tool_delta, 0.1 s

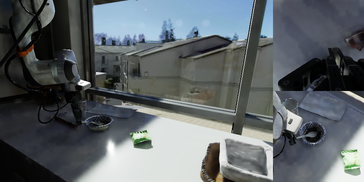R -278 341 738, 10 99 6, -51 0 86, 10. Camera 395, 0 23 97, 100 -2 0

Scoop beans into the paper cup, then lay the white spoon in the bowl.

R497506504500500500490
